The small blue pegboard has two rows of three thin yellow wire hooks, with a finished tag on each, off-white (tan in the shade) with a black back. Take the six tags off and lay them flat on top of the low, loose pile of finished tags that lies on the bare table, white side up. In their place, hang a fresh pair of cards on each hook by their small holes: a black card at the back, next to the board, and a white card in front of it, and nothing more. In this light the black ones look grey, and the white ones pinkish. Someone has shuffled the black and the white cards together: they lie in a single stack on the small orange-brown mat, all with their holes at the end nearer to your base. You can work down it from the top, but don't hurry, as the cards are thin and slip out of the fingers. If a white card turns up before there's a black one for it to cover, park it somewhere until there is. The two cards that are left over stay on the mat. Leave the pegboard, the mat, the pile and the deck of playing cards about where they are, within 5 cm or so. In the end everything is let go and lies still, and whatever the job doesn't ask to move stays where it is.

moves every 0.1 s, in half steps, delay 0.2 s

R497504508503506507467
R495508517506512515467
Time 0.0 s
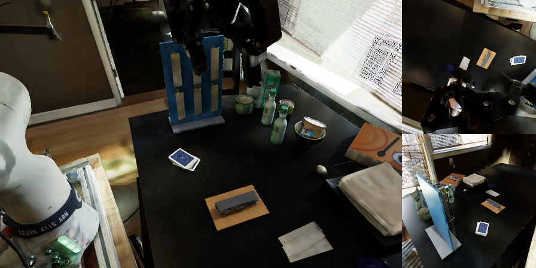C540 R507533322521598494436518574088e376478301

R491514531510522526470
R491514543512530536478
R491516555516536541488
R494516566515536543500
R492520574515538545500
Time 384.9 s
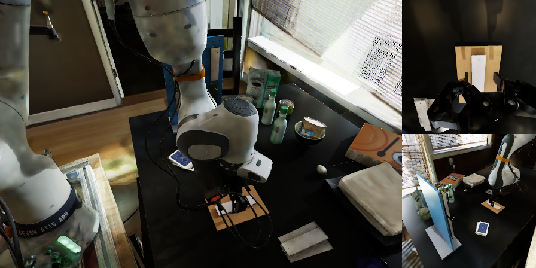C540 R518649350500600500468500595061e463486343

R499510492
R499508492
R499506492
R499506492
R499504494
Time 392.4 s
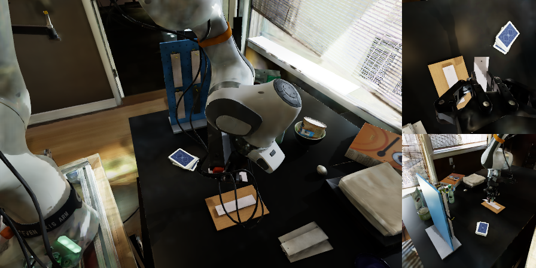C540 R512632367468592524499475597030e457480337

R495496570511526534490
R497500570511526534490
R494498578510528536490
R496500566509524532490
R494498574509524532490
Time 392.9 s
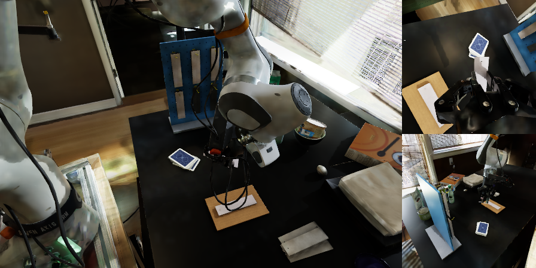C540 R508626382456581540521466592030e460483338

R493494582510528536490
R495496568509524532490
R494496574511524534490
R493496580512526538490
R495498568509522534490
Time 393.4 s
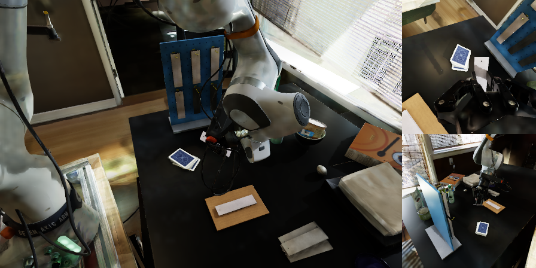C540 R505624395450569552538463585030e464486339

R494500574510524536490
R493496582512526538490
R496498566509522534490
R495498572510524536490
R493496580512526540490
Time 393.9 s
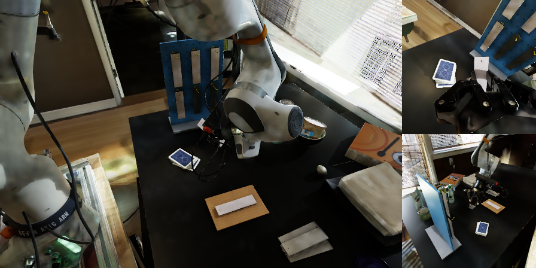C540 R502621408447555565555464575030e468489340

R496498564509522534490
R495500568510522536490
R494496576514526541490
R492492586517530545490
R490494588518530550490
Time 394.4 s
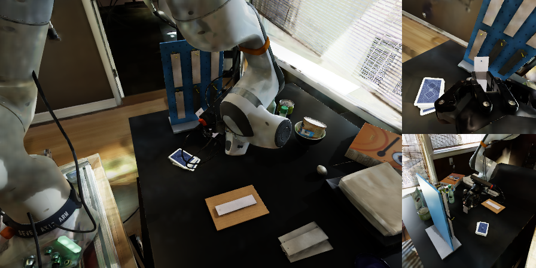C540 R499619421449540576570468564030e471493341

R496500562512522538490
R499502557512522538490
R502498553512522538490
R503496547510520536490
R501500543511518534490
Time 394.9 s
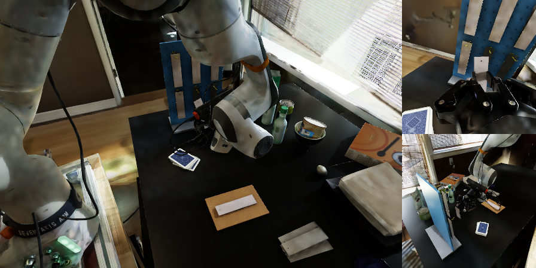C540 R497617434455522587584478549030e475498342

R502500539511518534490
R501500535511516532490
R502502529509514530490
R501502520508510526490
R501502518506510525490
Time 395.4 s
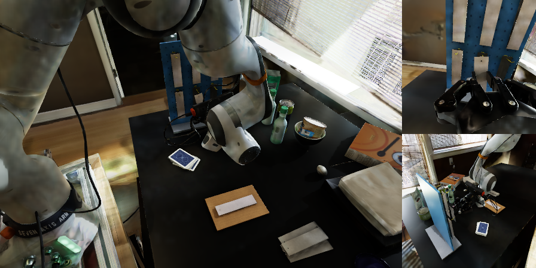C540 R496616441463510592591487538030e478502342

R503500521506510525490
R501500522508510526490
R499500520506510523490
R500502514505508521490
R501502508503504517490
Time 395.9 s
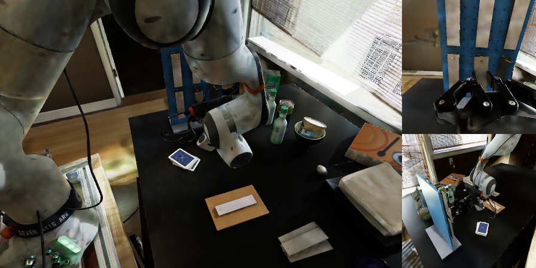C540 R496615444468504595594492532030e480505342

R501502504502502514490
R502502502502502514490
R502502502502502514490
R502502502502502514490
R502504502502500511490
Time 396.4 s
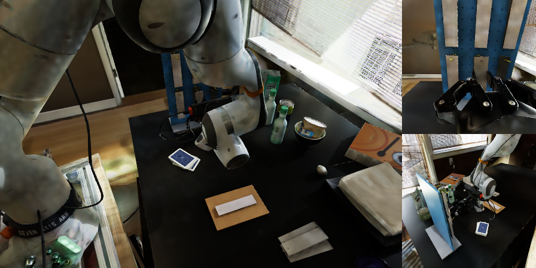C540 R495615445470502595595495530030e481506342

R502504502501500506490
R504502503
R503500505
R503498505
hold
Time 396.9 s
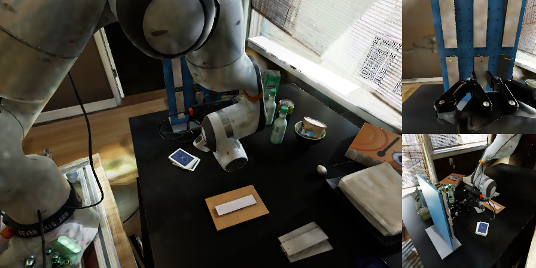C540 R495616445471500596596500529030e482507342

hold
hold
R498502498
R498504498
R496504497
R498504498
R498502498
R498502500
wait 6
R497500504
R497500506
R497502506
R497502508
R499502508
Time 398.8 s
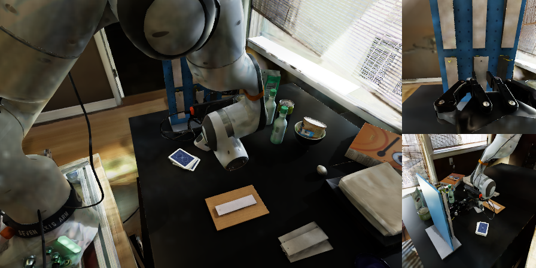C540 R495615446470499595595500530030e482508342

R499502508
R501502508
R501502508
R501502508
R500502510
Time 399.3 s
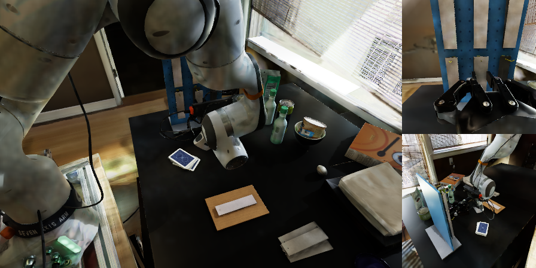C540 R495615446470499595595500530030e482508342

R502504511
R502504512
R502506512
R502506514
R499508516
R500508514
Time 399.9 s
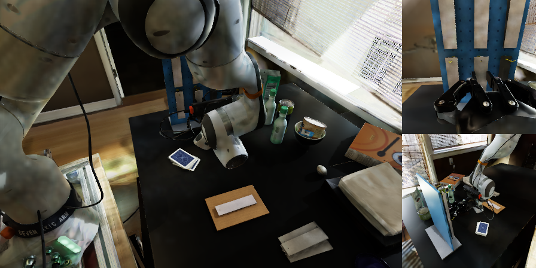C540 R495615447469500595595499531030e482508343

R500506512
R500504510
R500504510
R500504510
R500504510
R503504509
R503502507
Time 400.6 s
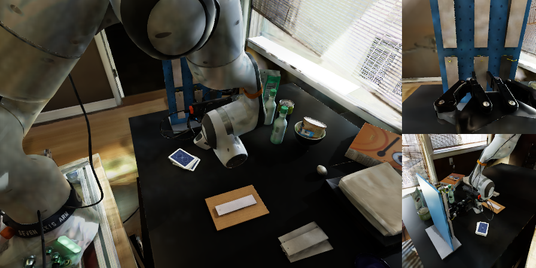C540 R494616448469500595595499531030e482508343

R503500505
R504498503
R504498501
R504498499
hold
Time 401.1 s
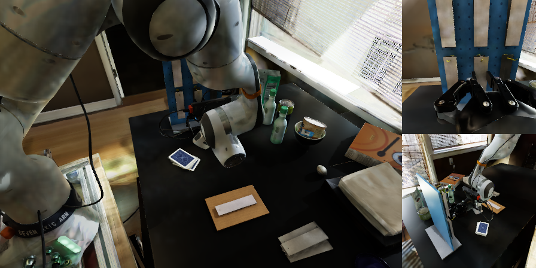C540 R494617449470500595595500530030e482509344

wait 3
R502502502500502500490
R503506507498504500490
R500506512
R497506520
R494502523
R492500525500500502490
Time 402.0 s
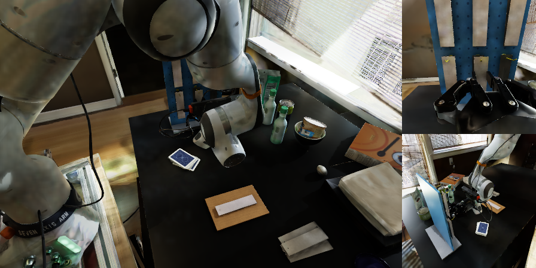C540 R495617450471500596596499529030e482509344

R490500523
R491500521502498500490
R494500513
R496502510
R499502506
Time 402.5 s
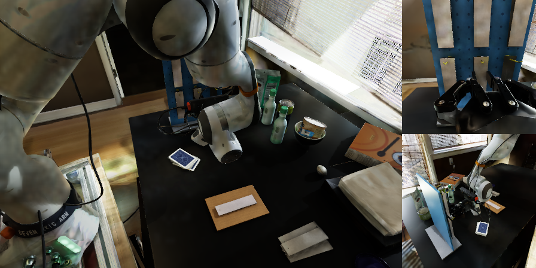C540 R493616453471500596596500529030e482509345

R499502504
R497502504500498500514
R497502504500498500511
R497502504500498500511
R498500502500498500506
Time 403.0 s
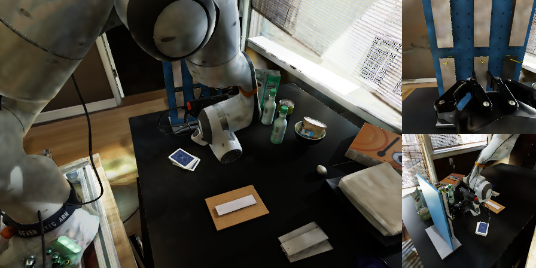C540 R493617454471500596596500529033e482509346

hold
hold
hold
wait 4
R502500488500500502520
R503500478500500502520
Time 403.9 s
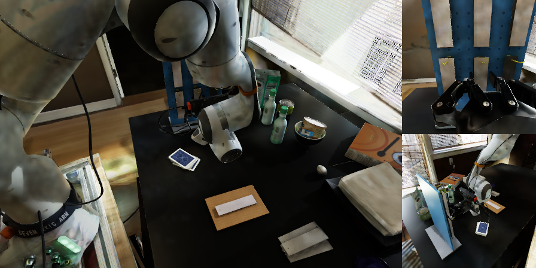C540 R493617455471500596596499529042e482510346

R510500461500500502518
R515500444500500502509
R518498426497494495500
R517494416496488489500
R516490409491480480500
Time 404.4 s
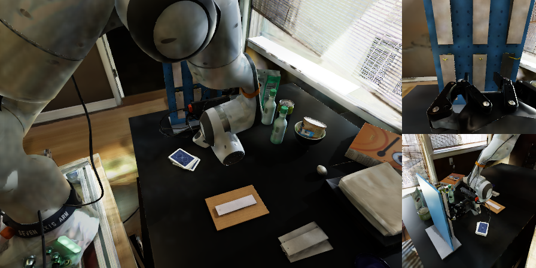C540 R495618451470501595595499530062e482509345

R516486409486476472500
R516486409483472467500
R516486409482470463500
R515494407482470463500
R515500405480470460500
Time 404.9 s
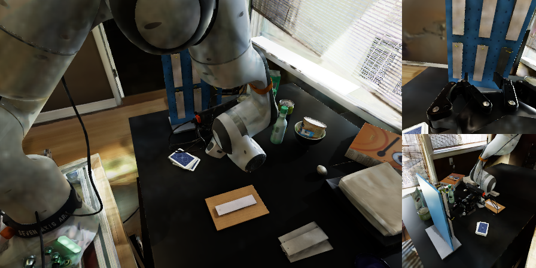C540 R499620435459514590589488543062e481506341

R513506405480470460500
R511510403478470458500
R511510403480468458500
R511510403480468458500
R505504430486478472500
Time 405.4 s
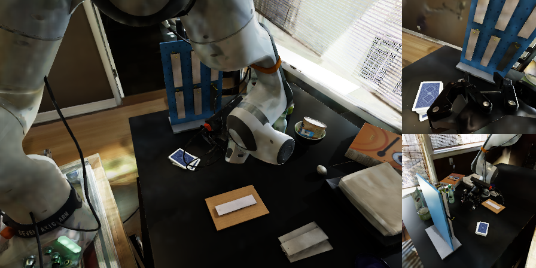C540 R503622417448536578575474561062e477499338

R503506428486478472500
R503510419485476469500
R497508433488480476500
R497506427486478473500
R499508417485476469500
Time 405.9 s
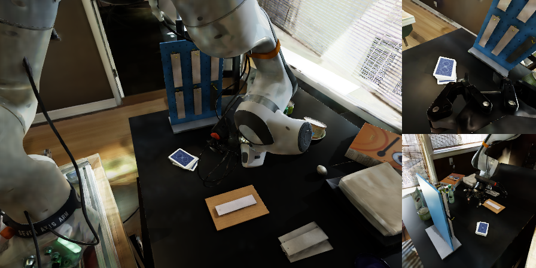C540 R507625404446554565558468575062e473494338

R495504432488480476500
R495504426488478474500
R497508417485474469500
R499514405481470465500
R500514401482470463500
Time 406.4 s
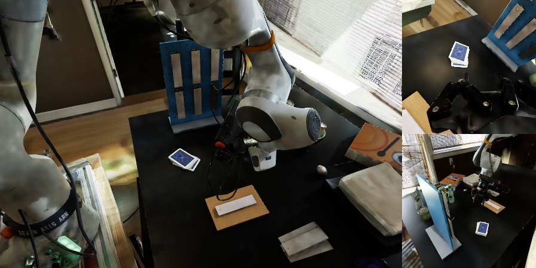C540 R510628391448568552542467584062e470491338

R498512400482468463500
R496512400482468463500
R495514404482468463500
R495514406482468463500
R492516412482466463500
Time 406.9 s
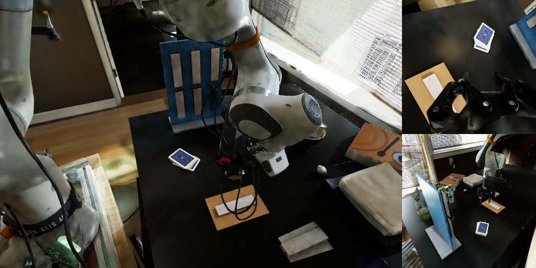C540 R515633375459585534517471594062e465487338

R491518414482466463500
R490520420482466463500
R488520423482466463500
R487522431479466464500
R486524437479466464500
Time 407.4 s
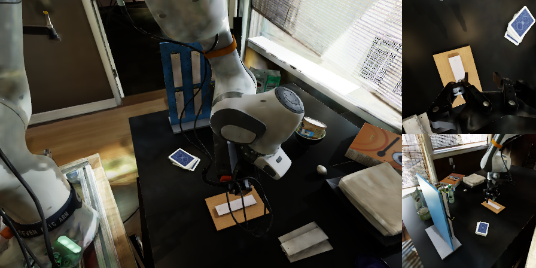C540 R519639360477596516492482598062e461484339

R484526449483470469500
R483528457486474475500
R483524465490482484500
R484526471493488493500
R487526478496492497500
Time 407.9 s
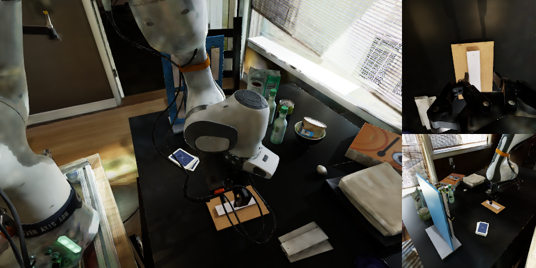C540 R520644352497600502473497596062e460484341

R489526482496494499500
R488526486
R488522488
R489522492
R491522493
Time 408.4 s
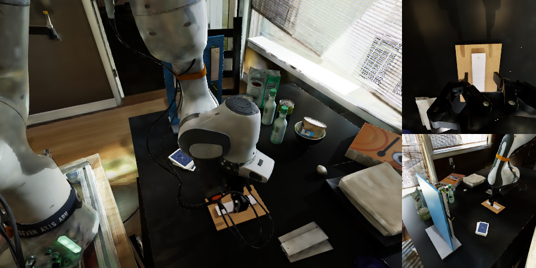C540 R519648350500600500470500596062e463486343

R493520493
R495516493
R495512491
R495508491
R495506491
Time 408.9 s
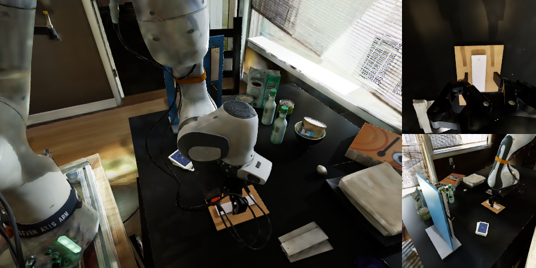C540 R519650350501600499470501595062e464488344

R493506491
R495506491
R495504493
R496502497
hold
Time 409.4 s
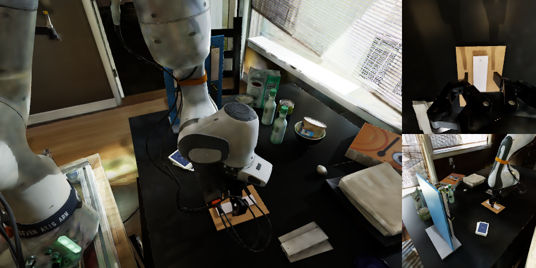C540 R518651349500600499469501595062e465488343

hold
hold
hold
hold
hold
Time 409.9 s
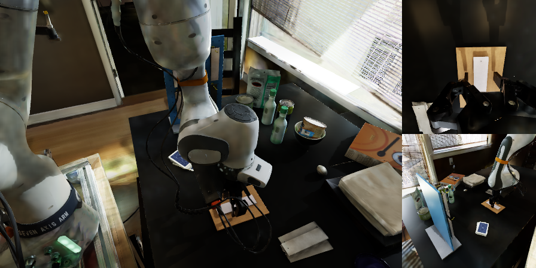C540 R518651349500600500469500595062e465488343

R498498500500500500474
R498498500500500500474
R498498500500500500477
R498498500500500500485
R498498500500500500495
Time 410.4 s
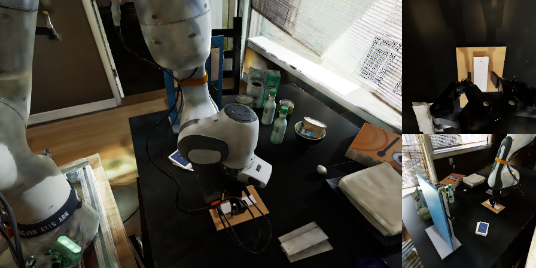C540 R518651349500600500469500595046e465488343

hold
hold
hold
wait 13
R500502500500500500490
R500502500500500500490
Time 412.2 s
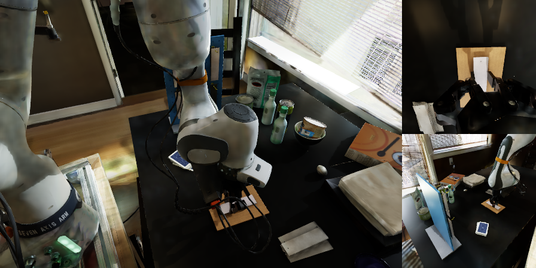C540 R518651349500600500469500595036e465488343

R500502500500500500492
hold
hold
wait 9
R500496500500500500470
R500490500
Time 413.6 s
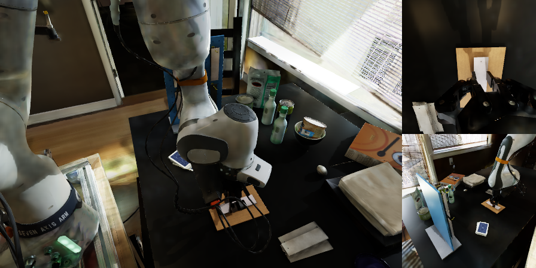C540 R518651349500600500469500595030e465488343

R500478500
R500464500
R498452510503506509490
R495442517508512515490
R493438531512520526490
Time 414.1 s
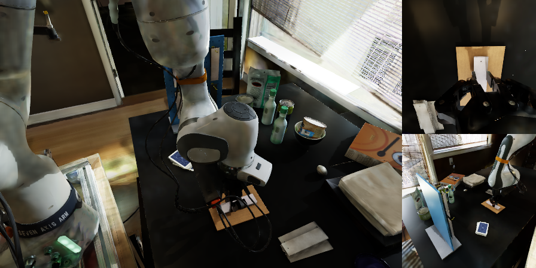C540 R518650349500600500469500595030e464487343

R497436544517528533490
R501438557518532537490
R504442561520536540490
R503450571518536541490
R502454577518536541490
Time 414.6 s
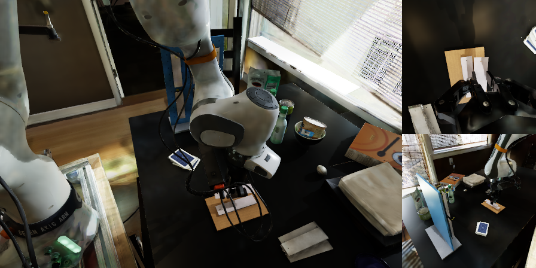C540 R516640357485598510480487597030e459482340

R503460585517536543490
R504466590517536543490
R506482562511526532490
R508486562509526532490
R505486570510528536490
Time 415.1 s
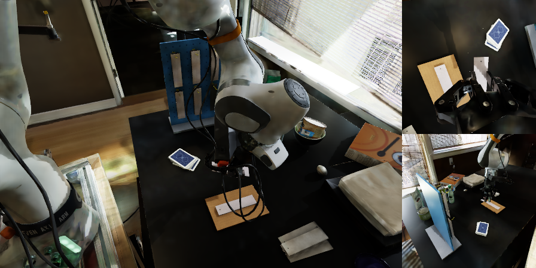C540 R515631372466590528504472596030e460483339

R505488558509522532490
R508486564509524532490
R509486570510526536490
R507488558507524532490
R508488564509524534490
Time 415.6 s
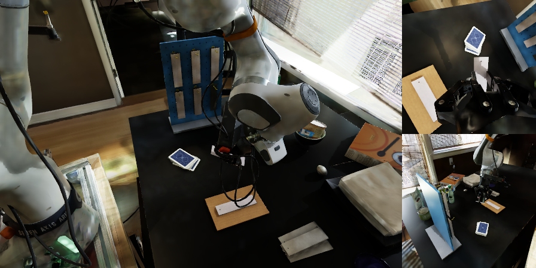C540 R514628385456581540521466592030e464486340

R507486572510526536476
R506486562509522532484
R508486566509522534493
R500500500500500500500
R500500500500500500500
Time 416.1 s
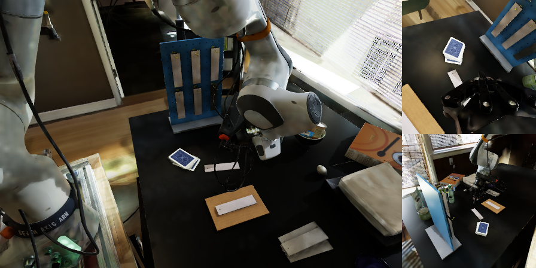C540 R514625399450569553539463584000e469490341

R500500490
R497496491
R497496491
R500496490
R500496490
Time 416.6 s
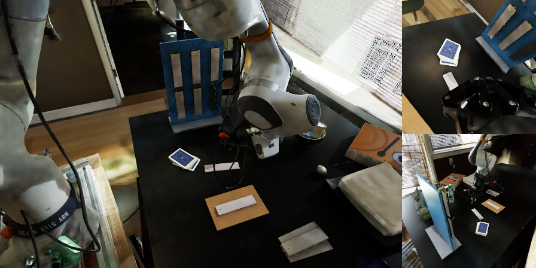C540 R514625402450567555540462583000e470491341

R500496488
R498502486491498494540
R495506483486492488540
R489514478477486476540
R485520477471480467540
R479524476466476462540
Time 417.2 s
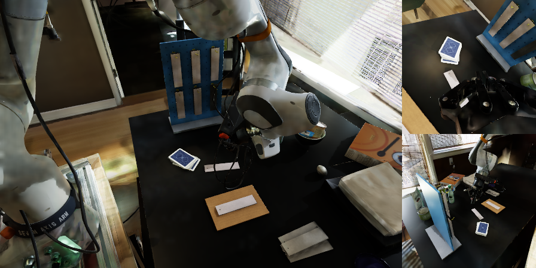C540 R515626400452570553538462585015e468491341

R478526474464474460534
R478530470464476460525
R479532464464478460517
R482536463464478460508
R484538461464478460500
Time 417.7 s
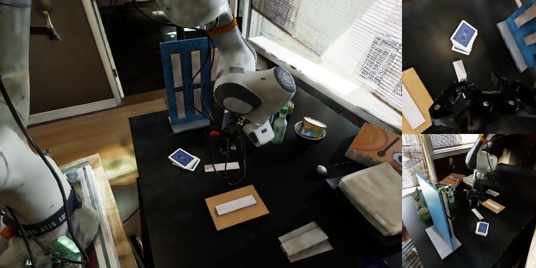C540 R513632397466588532516472595058e461486346

R485540465464478460500
R487540470466478460500
R490538476471482465500
R493536481478486472500
R499534484481490479500
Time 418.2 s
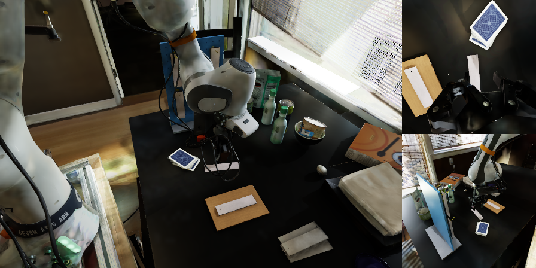C540 R510640392488599509496491600062e455484353

R504528486486494488500
R510526489491498493500
R511526494495500495500
R511526494494500497500
R509528495
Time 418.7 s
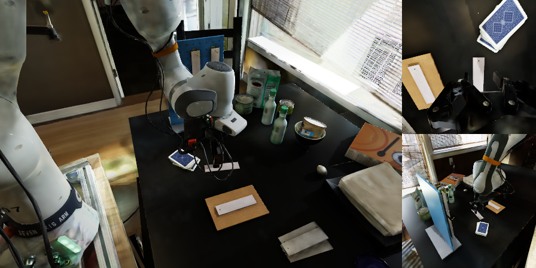C540 R508644390498600501490499599062e452486358

R511530498
R510526500
R512522502
R511516506
R513512506
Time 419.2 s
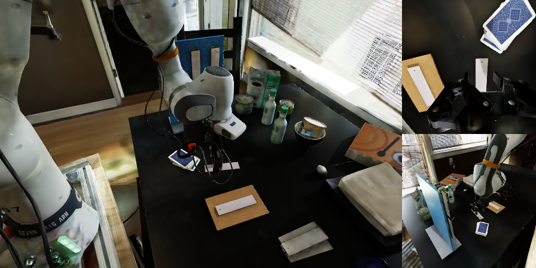C540 R508647389498600500490500599062e453487360

R513512508
R513512508
R509512506
R506510503
R502506500
